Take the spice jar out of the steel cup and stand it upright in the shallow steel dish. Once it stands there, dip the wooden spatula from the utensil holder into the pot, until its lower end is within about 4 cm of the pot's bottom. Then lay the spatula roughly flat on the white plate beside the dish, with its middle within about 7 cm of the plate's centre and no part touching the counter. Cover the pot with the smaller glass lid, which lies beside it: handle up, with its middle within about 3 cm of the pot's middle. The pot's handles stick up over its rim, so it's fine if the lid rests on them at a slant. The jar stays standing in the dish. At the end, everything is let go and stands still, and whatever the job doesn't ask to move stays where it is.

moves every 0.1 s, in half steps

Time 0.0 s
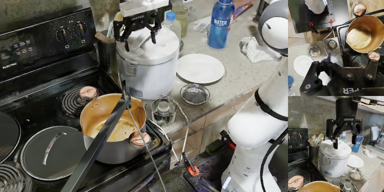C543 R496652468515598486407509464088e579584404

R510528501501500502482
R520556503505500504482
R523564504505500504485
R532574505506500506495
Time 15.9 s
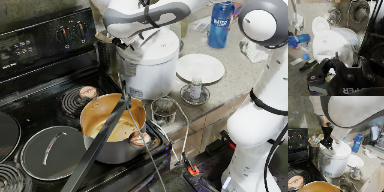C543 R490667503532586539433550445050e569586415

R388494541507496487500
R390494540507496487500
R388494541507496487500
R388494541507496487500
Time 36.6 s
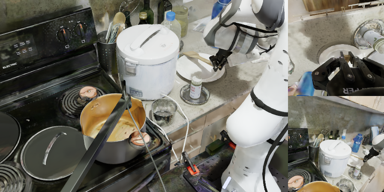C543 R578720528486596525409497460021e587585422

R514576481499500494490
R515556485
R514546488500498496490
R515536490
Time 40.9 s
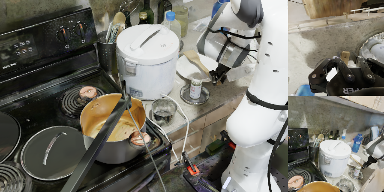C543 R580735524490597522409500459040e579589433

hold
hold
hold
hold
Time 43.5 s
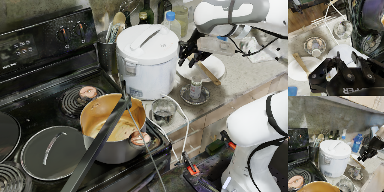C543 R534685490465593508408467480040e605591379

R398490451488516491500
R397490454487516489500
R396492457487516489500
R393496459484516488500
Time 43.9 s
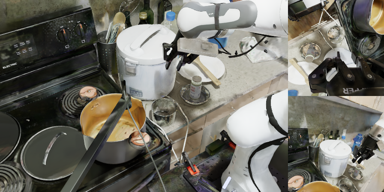C543 R522683483471596507405472487040e602590379

R391498460484516488500
R391500460483514489500
R388500459483514489500
R387500457483514489500
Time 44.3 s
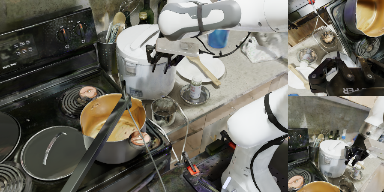C543 R509681477478598503402478495040e596587384

R387500457483514486500
R386500455483516486500
R388500454483516486500
R392502457483514486500
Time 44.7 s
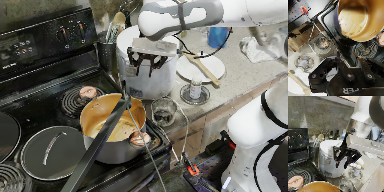C543 R496680470484599498401485503040e589585390

R392502457485514485500
R390502458484514484500
R392502457484514484500
R388502454484514484500
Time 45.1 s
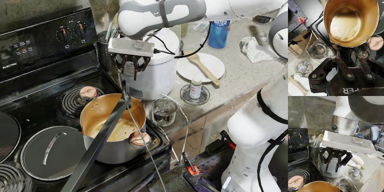C543 R483679465492599493401492510040e581584398

R388504454484514484500
R387504453485514485500
R386508451485512485500
R385510449483512486500
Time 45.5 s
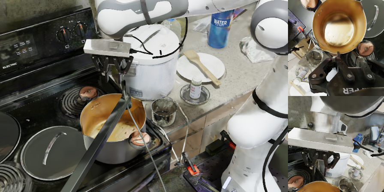C543 R470679459498599489401500516040e573584408

R387514448483512486500
R386520446482512487500
R388526445483512489500
R389530443483512489500
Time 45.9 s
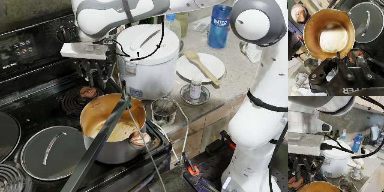C543 R457680453503598483403507522040e563588418

R390536442482510492500
R392540441483510494500
R396544439481510494500
R400550439482508496500
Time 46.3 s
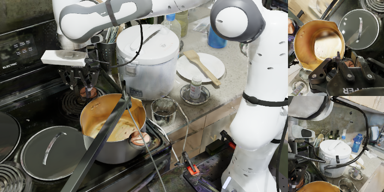C543 R445686447505597476404511525040e553593426

R403556437482508496500
R406558437483508498500
R408564437484508500500
R408566437485508501500
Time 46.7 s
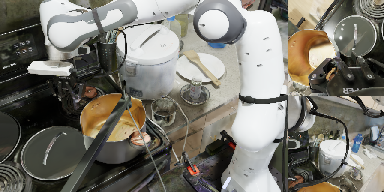C543 R435693441505595469405514527040e544599432

R410564440486508503500
R426550449489506504500
R434544454489506506500
R440536458491506505500
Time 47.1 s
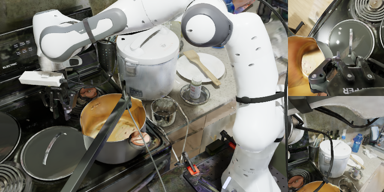C543 R427701437504593465405515528040e538605435

R445532457491506505500
R448530456491506505500
R452526458491506505500
R457524460493506504500
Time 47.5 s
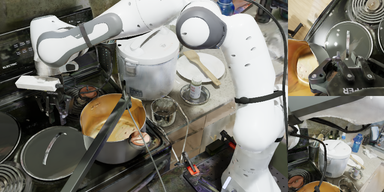C543 R424705435503593463405514529040e535608436

R460520460493506504500
R460518460492504502500
R462518459492504502500
R463518461492504502500
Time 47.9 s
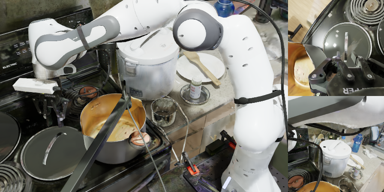C543 R421707434502592462405514529040e533610437

R468516463492506502500
R472512465495506503500
R474508469495506503500
R475504468495504503500
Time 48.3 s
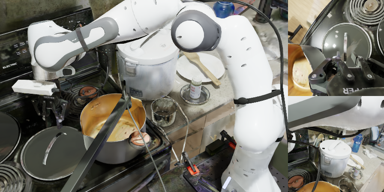C543 R421708433502592461405514529040e532611437

R475504468495504503500
R477504467495504503500
R479506470495504503500
R487504480
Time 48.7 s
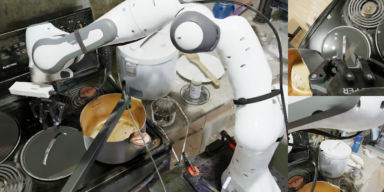C543 R418708430501592460406514530040e531612437

R492502490
hold
hold
R502498504
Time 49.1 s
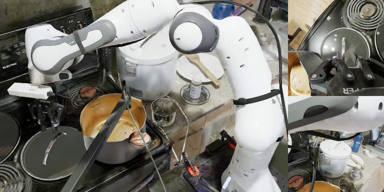C543 R417708429500591459406514531040e531612437

R502498504
R504500503
R504500503
R504500503
R504500503
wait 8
R504510495
R506520494
R506536490
R503546489
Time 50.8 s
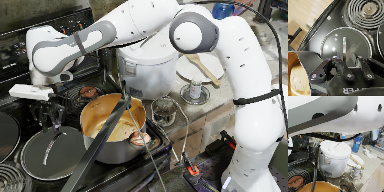C543 R418711428501591459406515531040e530613437

R500550491
R498546492
R496540493
R495532496
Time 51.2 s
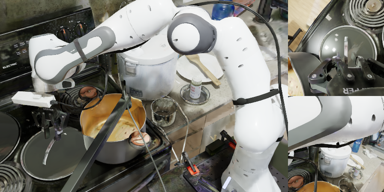C543 R419717427501591458406515531040e530614438

R495526496
R495524496
R495524496
R495526496
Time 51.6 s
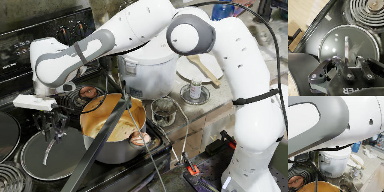C543 R419719426501591458406515531040e529615438

R495520498
R494516501
R495510503
R495508503
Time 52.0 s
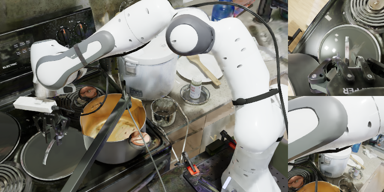C543 R419721426501591457406516531040e529615438

R495508503504498503460
R495508503504498503460
R495508503504498503462
R497506504503500501472
